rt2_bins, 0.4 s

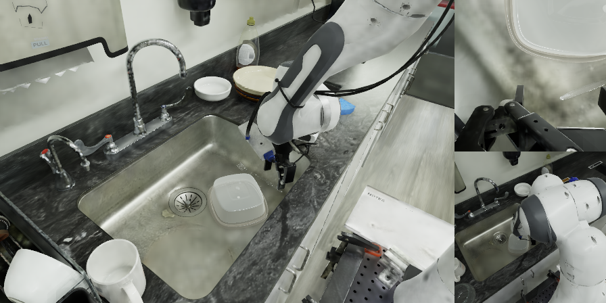R 437 -129 -54, -3 4 -100, 84 -54 -5, 79. Camera 205 449 542, 44 -63 -64, -80 -60 5

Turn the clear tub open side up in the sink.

0 126 130 123 128 126 119 23
